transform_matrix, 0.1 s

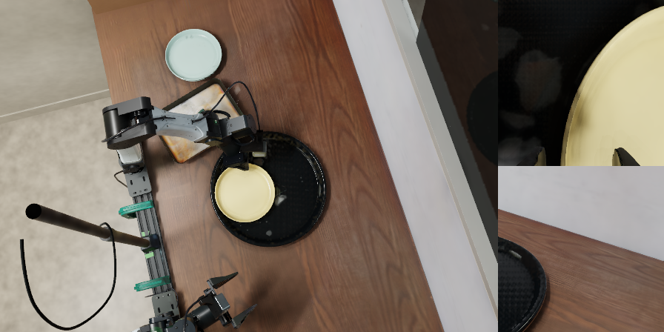R 236 -198 194, 96 29 -4, 29 -94 19, 91. L 335 162 39, 31 -42 -85, -24 -90 35, 33. Camera 266 -142 1458, 5 20 -98, 97 -26 0
right matrix: -0.020 0.293 0.956 0.236 0.193 -0.937 0.291 -0.198 0.981 0.191 -0.038 0.194; gripper: 0.091
left matrix: 0.919 -0.240 0.313 0.335 -0.095 -0.904 -0.416 0.162 0.383 0.352 -0.854 0.039; gripper: 0.033

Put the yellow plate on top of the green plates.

right matrix: -0.022 0.293 0.956 0.236 0.193 -0.937 0.291 -0.198 0.981 0.191 -0.036 0.194
left matrix: 0.934 -0.198 0.297 0.327 -0.071 -0.918 -0.389 0.167 0.350 0.342 -0.872 0.029; gripper: 0.034
